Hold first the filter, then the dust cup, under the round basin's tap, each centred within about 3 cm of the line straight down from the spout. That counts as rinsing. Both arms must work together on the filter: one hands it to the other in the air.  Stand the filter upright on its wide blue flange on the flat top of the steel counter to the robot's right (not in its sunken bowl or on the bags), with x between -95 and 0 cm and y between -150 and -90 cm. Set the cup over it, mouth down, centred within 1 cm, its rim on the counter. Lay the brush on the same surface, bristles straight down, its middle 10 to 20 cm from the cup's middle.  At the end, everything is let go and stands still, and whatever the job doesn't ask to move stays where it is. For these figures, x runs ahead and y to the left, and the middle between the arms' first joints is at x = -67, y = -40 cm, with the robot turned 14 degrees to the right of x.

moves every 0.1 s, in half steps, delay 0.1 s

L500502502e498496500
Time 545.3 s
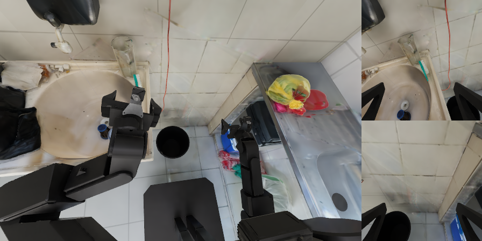C565 R585660334487538592599501513099e612670220 L476594316490531595596529501099e415604247

R504498501 L497508508495502505500e495486495
L494514515490506513500e487470492
L481514522488506516500e480450485
L460522527485502520500e473436474
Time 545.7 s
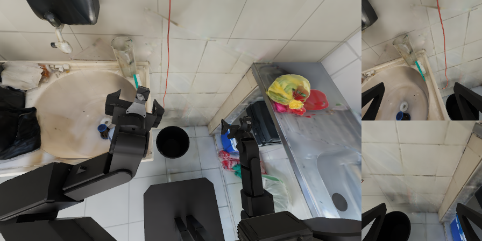C565 R585660334487538592599501513100e612670220 L478596318494533594594532494099e414601247

L449528529483502520500e472430468
L440536528480502515500e473426460
L424536524478498511500e474424452
L411534518479494505500e476426444
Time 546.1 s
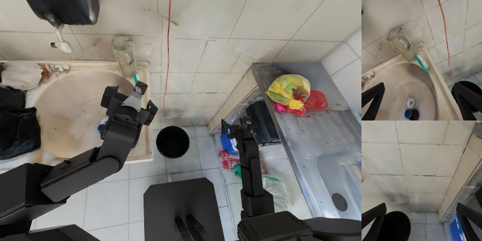C565 R585660334487538592599501513100e612670220 L473602323498544590590540483099e410588241

L404532511480492497500e479432436
L397530502481488489500e481438431
L392524495486484484500e484448427
L394518491489482478500e488458426
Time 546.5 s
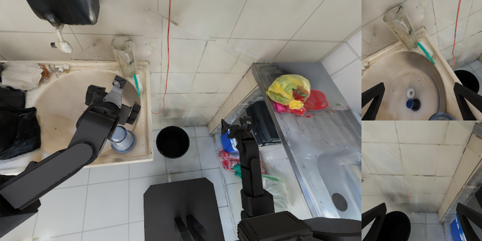C565 R585660334487538592599501513100e612670220 L459608324501556583592531478099e406576230

L399514486493480475500e492468428
L405506487498480473500e493476432
L414506482500480474500e497482437
L423502485503480478500e497490447
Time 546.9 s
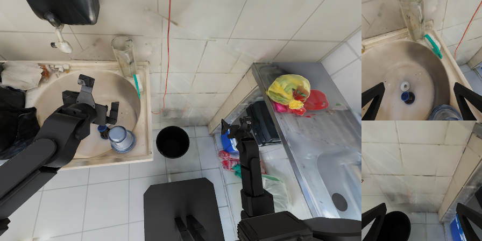C565 R585660334487538592599501513100e612670220 L443610321505558581599509487099e404569217

L441502488501484482500e500494460
L459502492500490488500e499498476
L472500496501494496500e500500486
L480502495498494498500
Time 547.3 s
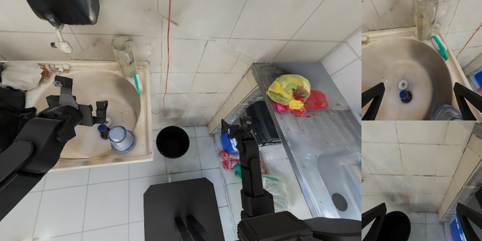C565 R585660334487538592599501513100e612670220 L437610320506557582600501492099e404568211

L484502496
L486502496
L486502496
L486502496
L488502498
L492500499
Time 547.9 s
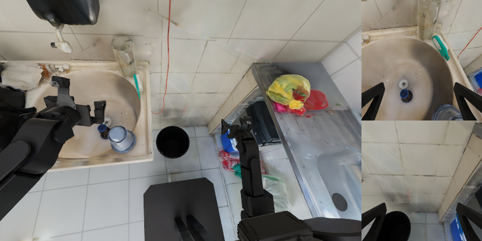C565 R585660334487538592599501513100e612670220 L436611319505557582600500493099e404568211

hold
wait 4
L492510499498502502490
L484522496496504501490
L463554491492506501495
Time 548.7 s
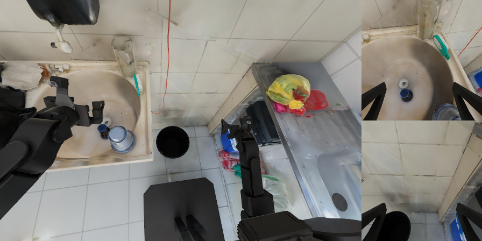C565 R585660334487538592599501513100e612670220 L435611319506558582600500492092e404568210

L448578485486508502500
L424612477477508503500
L416620478477510505500
L408626477477508505500
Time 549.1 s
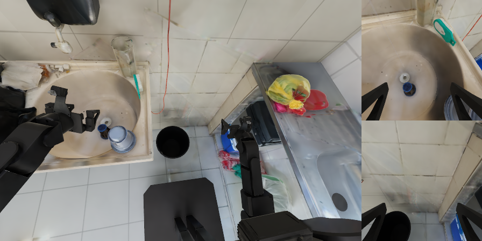C565 R585660334487538592599501513100e612670220 L428625317515564575598499482089e404570209

L408624477475510505500
L420626483475512505500
L432626495477514505500
L465630505475516505500
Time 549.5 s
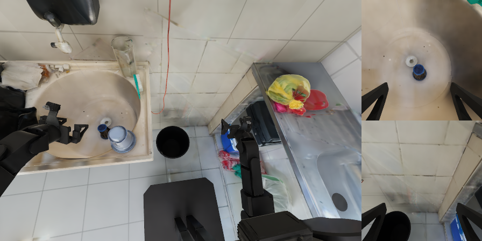C565 R585660334487538592599501513100e612670220 L410649311521575563596497471089e404573217

L480634511475516507500
L506618517479516505500
L517606521481514505500
L520572515488510502500
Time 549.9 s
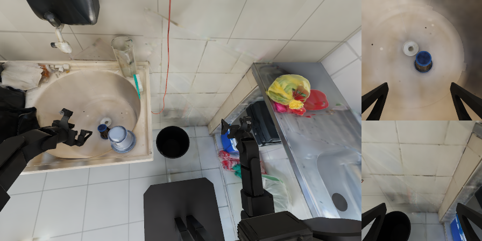C565 R585660334487538592599501513100e612670220 L408668313524582552593495465089e406577232

L517552510492508503500
L514528504496506501500
L514520502496504501500
L518518501496504499500
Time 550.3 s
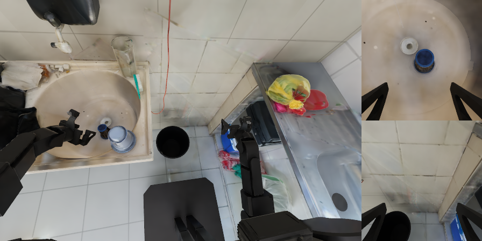C565 R585660334487538592599501513100e612670220 L408674315524584549593495463089e408581238

L522516501496506497500
L522518501496506499500
L520518503496504499500e503514506
L520512501e501512504
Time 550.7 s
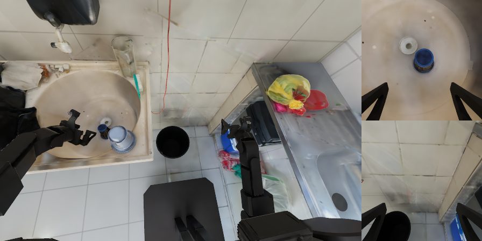C565 R585660334487538592599501513100e612670220 L408675315524585547592494462089e408581239

L510504503
L504498503
L504498503
hold
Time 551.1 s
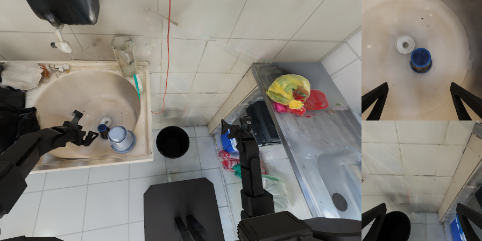C565 R585660334487538592599501513100e612670220 L410677315525585546592494462089e409582239

hold
L505508507500502500488
L508514513500502500488
L514536528500500498494
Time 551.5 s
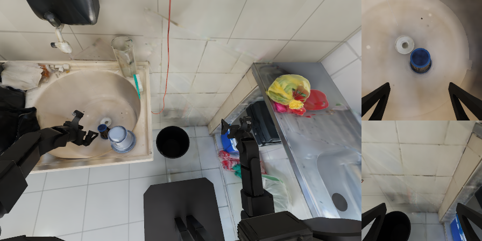C565 R585660334487538592599501513100e612670220 L411677315526585546592494461080e409583241

L516554532
L515566534496498497500
L515562536
L502552531
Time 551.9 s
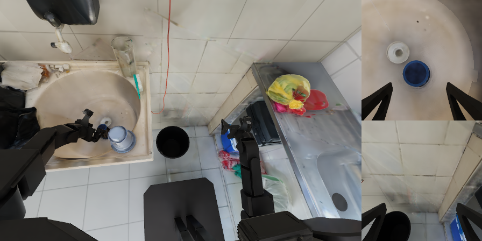C565 R585660334487538592599501513100e612670220 L416687322528585545591492459077e414590250

L499540520
L490524511
L491516505
L492508501
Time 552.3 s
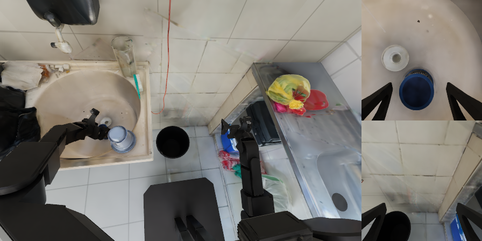C565 R585660334487538592599501513100e612670220 L417693326527585545591492459077e419595257

L496504499
L496502499
L496502499
L496502499
L496504499
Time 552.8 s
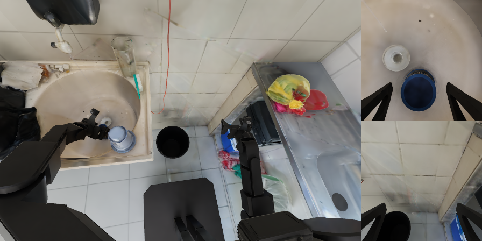C565 R585660334487538592599501513100e612670220 L417694326527585545591492460077e419596257

L498504498
hold
hold
hold
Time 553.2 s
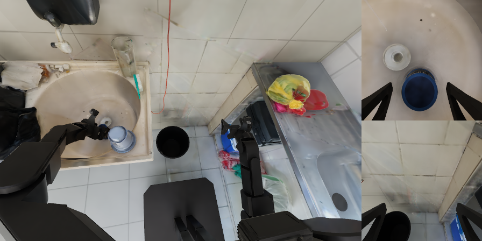C565 R585660334487538592599501513100e612670220 L417694326527585545592492461077e419596257

L500500500500498498460
L500500500500500498460
L498500500500500500470
L496502499500500502488
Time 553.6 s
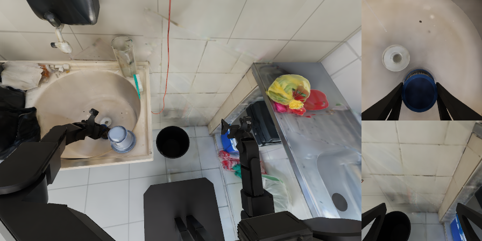C565 R585660334487538592599501513100e612670220 L417694326528584546592491461046e419596257

L502500500500500500489
L502500498500500500489
L502498498
L502494498
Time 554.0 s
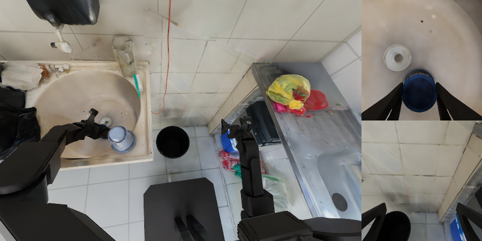C565 R585660334487538592599501513100e612670220 L416694327527584546592492461046e419596257

L502468498506496499490
L502444500512492498490
L501408504521490495490
L488382514529484496490
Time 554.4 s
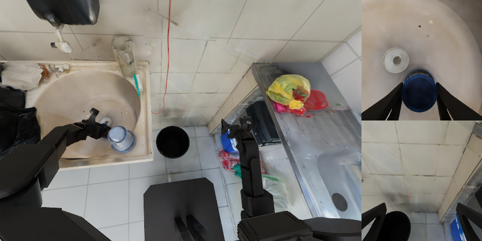C565 R585660334487538592599501513100e612670220 L418690327525583550593493464046e416593253

L493372533533482495490
L500378546531484494490
L503384563531484494490
L494382572533484495490
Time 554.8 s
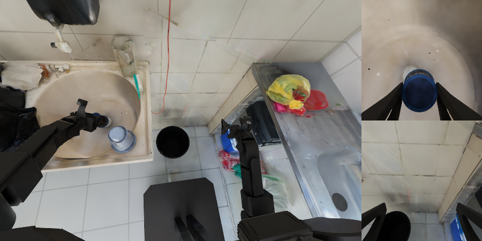C565 R585660334487538592599501513100e612670220 L415669335518571568597498476046e411585244

L484384570533482497490
L480386572533480497490
L491396565529486496490
L496408558525488497490
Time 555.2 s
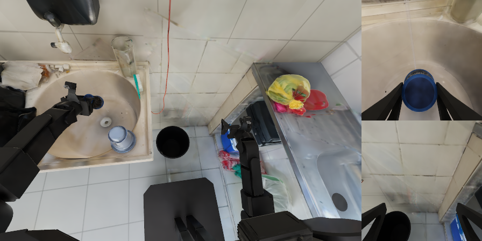C565 R585660334487538592599501513100e612670220 L411648349508553584600501490046e411581244

L504434545516492498490
L508452531512496498490
L504470517508498499490
L501480508
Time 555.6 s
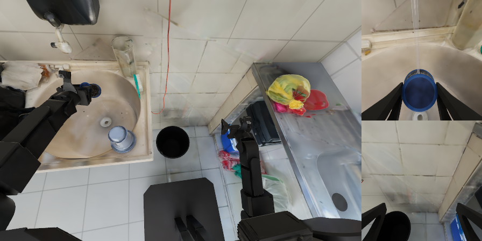C565 R585660334487538592599501513100e612670220 L411641355505547588600501494046e411580245

L501482506
L501482506
L503482506
L503482506
L503486506
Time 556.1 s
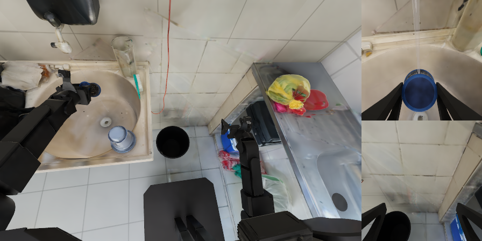C565 R585660334487538592599501513100e612670220 L411640355504546589600501495046e411580245

L504492503
L502496500
L504498501
L502498500
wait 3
R487494506502496500500e501500508
R455482520506482503500e508498531
R408462536512464504500e519494567
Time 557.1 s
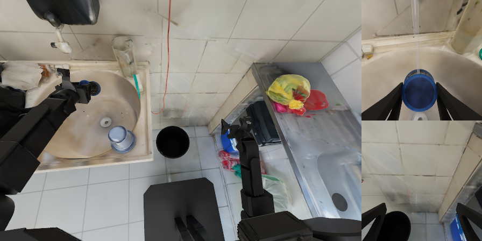C565 R584660334485537592599502515100e613669222 L411639356504545589600501495046e411579245

R370440550518448502500e533486608
R346428547520434501500e542472635
R334428531521424497500e546456650
R341432512519420493500e549438658
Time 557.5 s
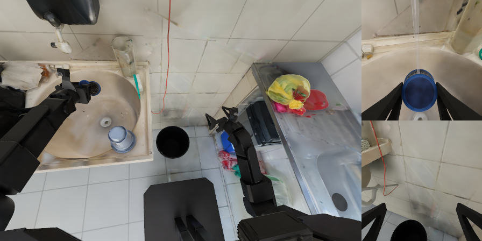C565 R555648340447525581584503554100e618666240 L411639356504545589600501495046e411579245

R362444493516420488500e554416661
R392458479512422484500e555396655
R431474474509426481500e557378643
R472482482505436480500e555364625
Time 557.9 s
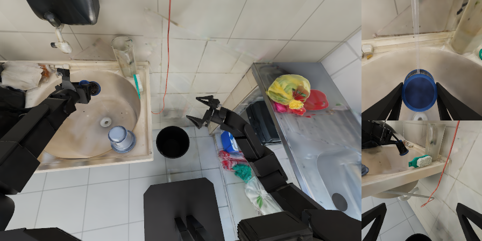C565 R526635333410521538538493592100e627650270 L411639356504545589600501495046e411579245

R513488496499448478500e556356605
R541486508495460479500e553354582
R562478521494470483500e550360562
R573472528492478485500e545370541
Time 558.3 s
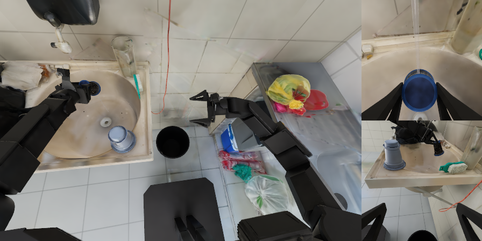C565 R526630327404530499497493600100e637624289 L411639356504545589600501495046e411579245

R576466535491488489500e539386526
R570464534495496493500e535406513
R559470528497500495500e528430504
R539480522e516456500
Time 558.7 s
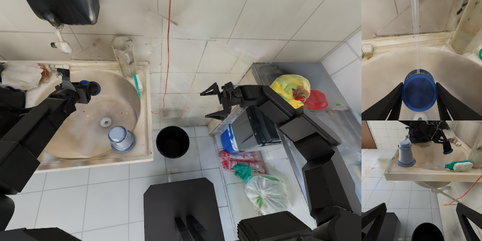C565 R538623330407533486485500599100e643604295 L411639356504545589600501495046e411579245

R520490515e506480501
R511494510
R509496509
R509496509
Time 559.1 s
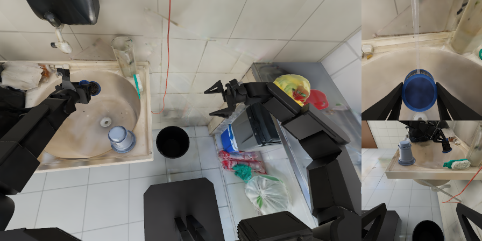C565 R541622332407534486486500599100e645600295 L411639356504545589600501495046e411579245

R509496509
R507494509
R507494507
R505496505
R504498503
hold
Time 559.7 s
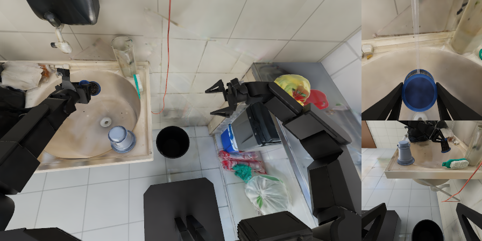C565 R542621332407534487486500599100e645600295 L411639356504545589600501495046e411579245

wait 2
L512496498498504500490
L523492495498508502490
L554482489495518503490
L577478483493526507490
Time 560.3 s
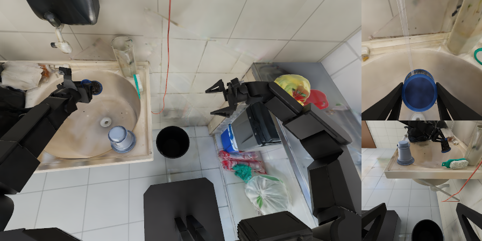C565 R542621332407534487487500599100e646600295 L415637356508546588600501491046e411578245

L594468475491534509490
L599470467489536509490
L603466468491536509490
L608468467490538511490
